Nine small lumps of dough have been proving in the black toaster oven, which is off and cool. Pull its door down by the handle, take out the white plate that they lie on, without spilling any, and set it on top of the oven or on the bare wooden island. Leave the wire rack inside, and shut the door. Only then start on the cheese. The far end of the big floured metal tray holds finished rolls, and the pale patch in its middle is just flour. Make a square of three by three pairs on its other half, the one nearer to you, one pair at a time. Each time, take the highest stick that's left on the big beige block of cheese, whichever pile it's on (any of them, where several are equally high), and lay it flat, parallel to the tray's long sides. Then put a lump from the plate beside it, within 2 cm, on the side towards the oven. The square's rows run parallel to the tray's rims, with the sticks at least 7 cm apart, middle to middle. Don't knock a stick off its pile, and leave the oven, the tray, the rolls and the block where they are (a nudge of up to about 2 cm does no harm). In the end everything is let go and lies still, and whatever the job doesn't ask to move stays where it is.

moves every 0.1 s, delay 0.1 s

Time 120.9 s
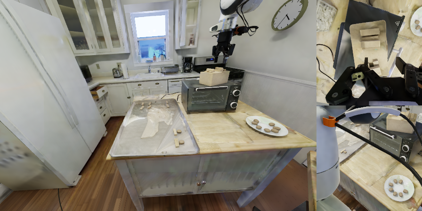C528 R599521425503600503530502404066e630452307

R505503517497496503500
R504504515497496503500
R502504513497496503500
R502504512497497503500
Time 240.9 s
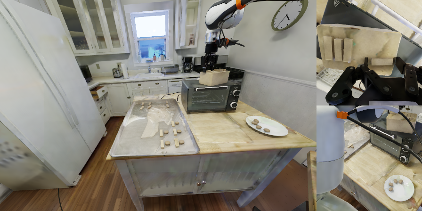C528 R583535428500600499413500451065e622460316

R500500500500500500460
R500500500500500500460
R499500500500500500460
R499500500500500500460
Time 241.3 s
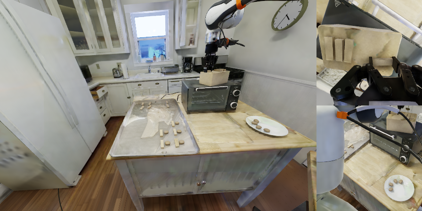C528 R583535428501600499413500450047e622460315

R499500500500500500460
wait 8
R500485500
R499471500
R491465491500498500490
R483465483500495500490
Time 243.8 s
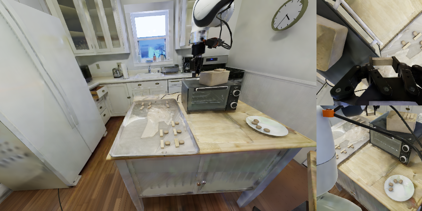C528 R551537403501600500434500425047e617454305

R470529485500485501490
R469531488500485501490
R468533490500485501490
R467534491500485501490
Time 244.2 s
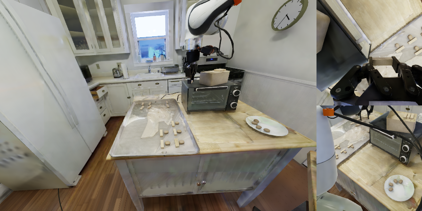C528 R542546397501600499444500417047e614455305

R466534491500485501490
R465534491500485501490
R465534491500486501490
R465534491500486501490
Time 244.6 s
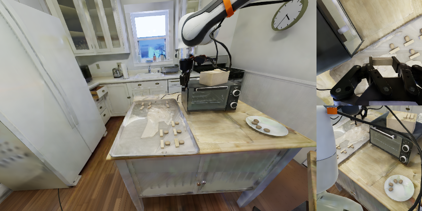C528 R532555391501600500456500410047e610458307

R465534492500486501490
R465534492500485501490
R464533492500485501490
R463533493500485501490
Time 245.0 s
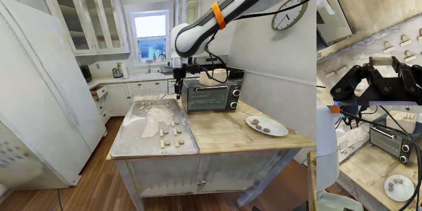C528 R523565386502600500468500405047e606461309

R462533494500486501490
R461532495500486502490
R460533496500486502490
R460533496499486502490
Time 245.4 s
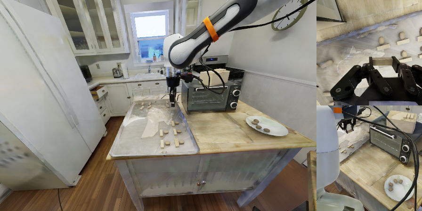C528 R513574380502600501481501402047e600466311

R460534496499486501490
R459534496499486501490
R461537497499486501490
R463540498499486502490
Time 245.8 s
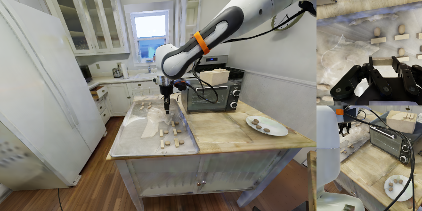C528 R504584375502600500494500400047e595473313

R469541502500490502490
R476539505500494502490
R481535507500497501490
R486524509
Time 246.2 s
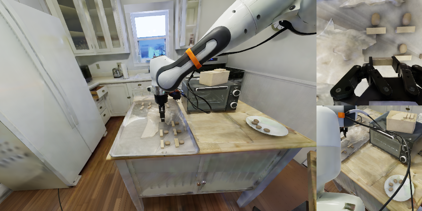C528 R497593372502600500501500400047e590479315

R490520511
R492517512
R494517511
R494517511
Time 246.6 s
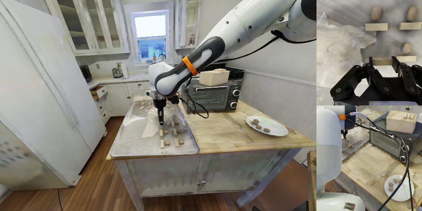C528 R496599372502600500502500400047e588483316

R495516510
R495516511
R495515511
R495515511
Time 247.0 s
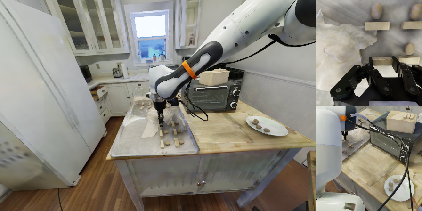C528 R495602372501600499502499400047e587485317

R495512510
R495509510
R496507510
R496505511
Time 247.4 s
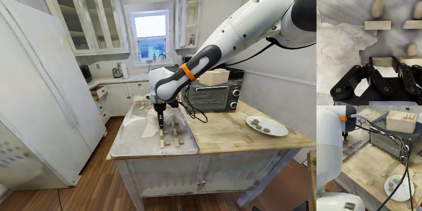C528 R495604372501600499503499400047e587486317

R497505511
R497505511
R497506509
R497505506
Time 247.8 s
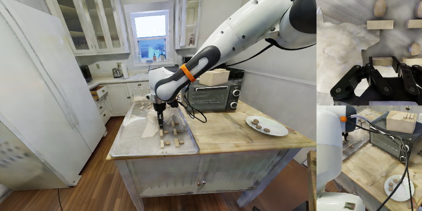C528 R495604374501600500502500400047e586487318

R498503503
hold
hold
hold
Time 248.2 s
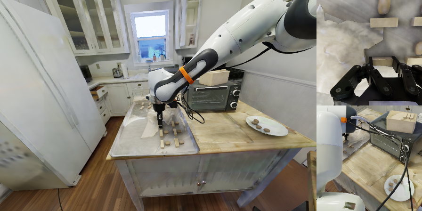C528 R494606375501600500502500400047e586489318

R502499499
R502499499
R502499499
R502499499
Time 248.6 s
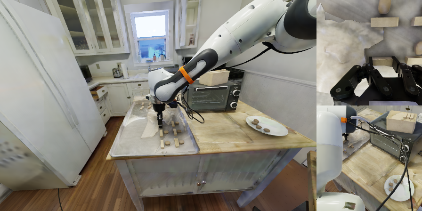C528 R494606375501600501502501400047e586489318

R502499499
R502499499
R502499499
R502499499499500500514
R502499499499500500512
R501499499499500500512
R501499498499500500507
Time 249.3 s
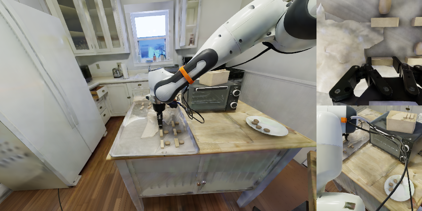C528 R494606375501600501503501400059e586489318

R501499498
R501499498
R501499498
R501499499
R501499498
R500499498
R500499498
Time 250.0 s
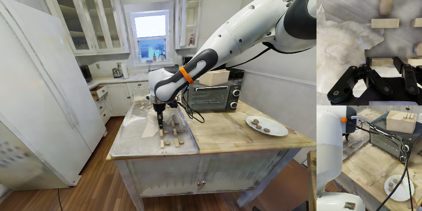C528 R494606375501600500503500400059e586488318

R500484498
R500470498
R507459497
R514453496
R527462493500504500500
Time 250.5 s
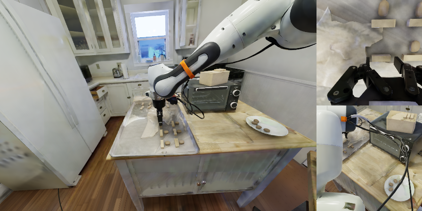C528 R494597376501600500503500400059e588484317

R539472490500508500500
R548485487500512500500
R551494486500516501500
R551499486501518501500
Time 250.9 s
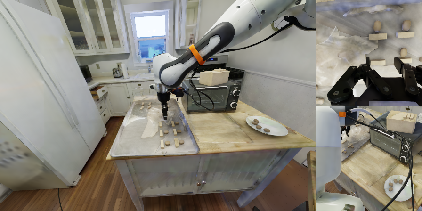C528 R506590374502600499495499400059e595474314

R551500486501519501500
R551499487502519502500
R550498488502519502500
R550496489502519502500
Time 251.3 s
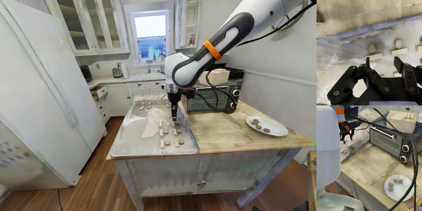C528 R518591371502600498481499402059e601466312

R550496489502519502500
R548495490503520502500
R548495490503520502500
R547495490503519502500
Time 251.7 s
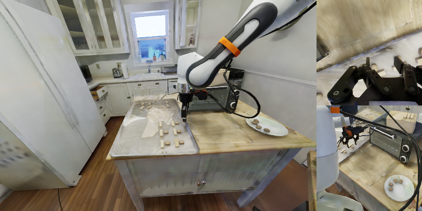C528 R534591368502600498464499407059e608459307

R546495491503519502500
R545495491503519502500
R545495492503519502500
R544495492503519502500
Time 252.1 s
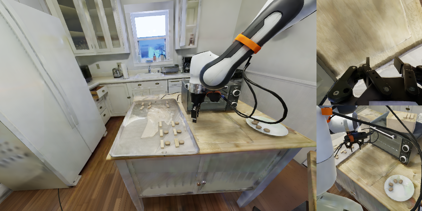C528 R550591365503600497447499415059e614453301

R544495493503519502500
R543495493503519502500
R543495494503519502500
R542495494503519502500
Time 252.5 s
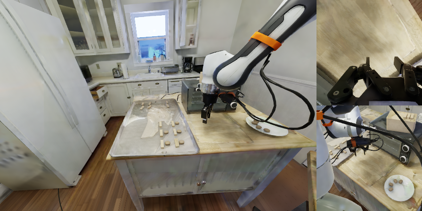C528 R565592362503600497433500426059e619449296

R542495495504519502500
R542495495504519502500
R542495495504519502500
R542495495504519502500
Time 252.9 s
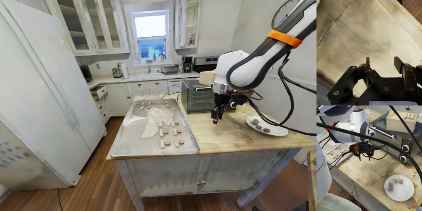C528 R580592359503600497421500438059e624446291

R541495496504519502500
R541495497504519502500
R541495497504518502500
R541495498504518502500
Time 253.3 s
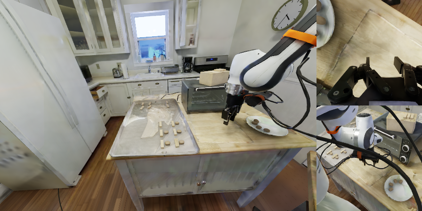C528 R594593356503600496412501453059e628443286

R541495498504518502500
R542495499504519502500
R542495499504519502500
R542496500504519501500
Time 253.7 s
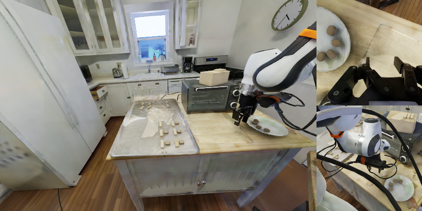C528 R608593353502600496405500468059e632442282

R542496500504518501500
R542496500505518501500
R542496501505518501500
R529495503505513500500
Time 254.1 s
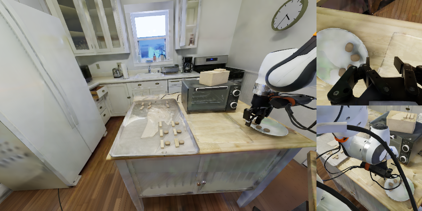C528 R622594350501600496401500485059e635441278

R527495504504511500500
R525495506504509500500
R526495507504508500500
R520495508504506499500
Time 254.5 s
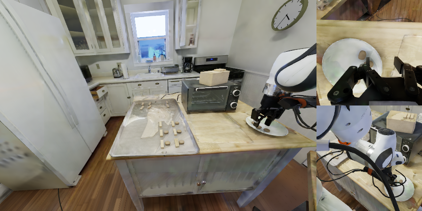C528 R630594348500600496400500495059e637441276

R518495508504503499500
R516495509504501499500
R516495509504500499500
R516495510504500499500
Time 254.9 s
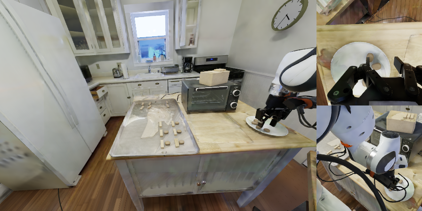C528 R634595347500600496400500499059e638441275

R515495510505499499500
R514495510505499499500
R514495509504498499500
R514495509504498499500
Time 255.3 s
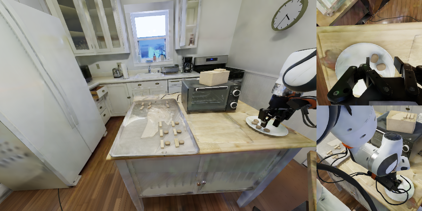C528 R637595347499600496400499500059e639441275

R512495510504498499500
R509495511504499499500
R506494512504499499500
R505494512504498499500
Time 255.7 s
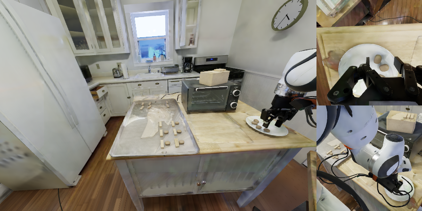C528 R639595347499600496400499500059e639441275

R505494512504498499500
R505495512504498499500
R504495510503499499500
R503497507
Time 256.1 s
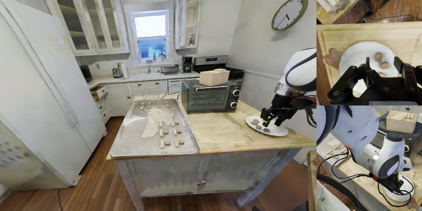C528 R640594348500600499400500498059e639440274

R502498505
R501499503
R500500502
hold
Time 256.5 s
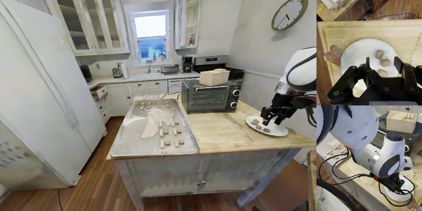C528 R640593349500600500400500498059e640440274

hold
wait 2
R500508500500501500471
R500514500500502500471
R500520500499502500473
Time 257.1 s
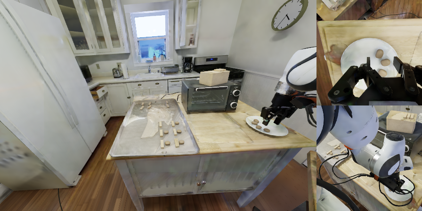C528 R640594350500600500400500498047e640441275

R500522499499502500483
R500521500499502500493
R499516501
R499514502
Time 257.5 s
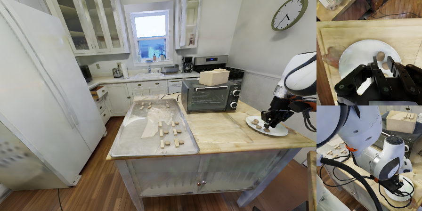C528 R640598349500600500400500499030e639441280

R499513502
R499513502500502500500
R499514502
R499512502
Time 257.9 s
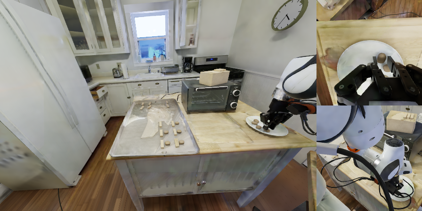C528 R640601349500600500400500499030e639442284

R499510502
R498507501
R498505501
R498504501
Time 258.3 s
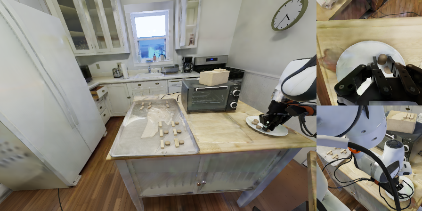C528 R641603349501600500400501499030e639443286

R498503501
R498503501
R498502501
R498502500
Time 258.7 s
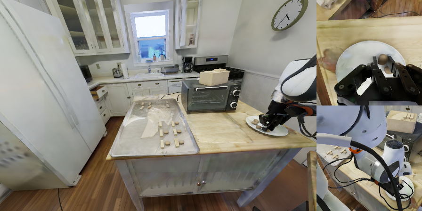C528 R641603350501600500400501500030e639443287

R498501500
R498500500
R498499500
R498499500
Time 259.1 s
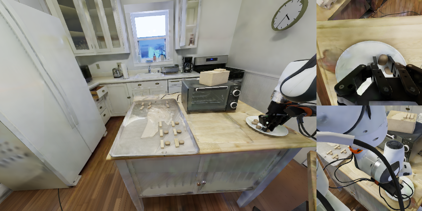C528 R641604350501600500400501501030e639443288

R498499500
hold
hold
hold
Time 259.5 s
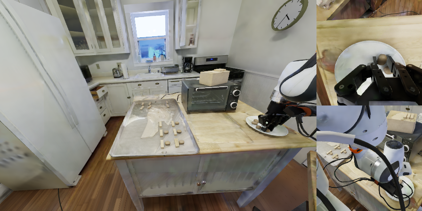C528 R640604350500600500400500501030e639443288

hold
R500499500500500500470
R500499500500500500470
R500499500500500500472
R500499499500500500482
